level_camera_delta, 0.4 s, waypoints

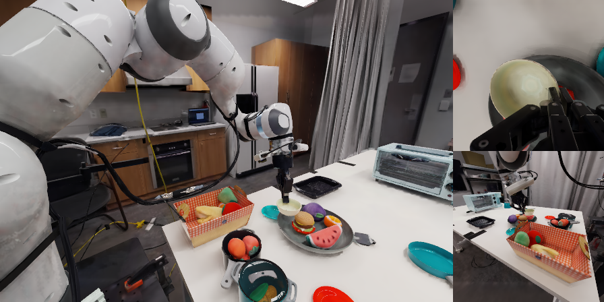R 203 361 597, 2 94 -33, 0 33 94, 4. Camera 486, -1 28 96, 100 3 0

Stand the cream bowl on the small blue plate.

R476528628500472503496
